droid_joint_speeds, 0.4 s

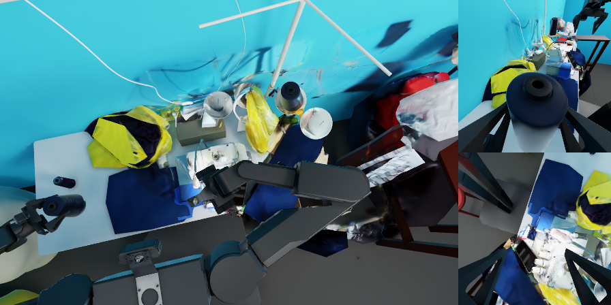R joints -105 67 103 -134 -83 40 58, 222 -176 298, -1 38 -93, 95 30 11, 99. L joints 55 -95 -83 105 51 -42 28, 299 332 258, 45 -86 -26, -89 -45 -6, 68. Camera 118 -213 1192, 24 -6 -97, -22 -97 1

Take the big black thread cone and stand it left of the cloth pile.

[0.09, -0.08, 0.22, -0.17, 0.46, 0.47, 0.38, 0.00, -0.27, 0.14, -0.47, -0.28, -0.50, 0.75, 0.82, 0.73]
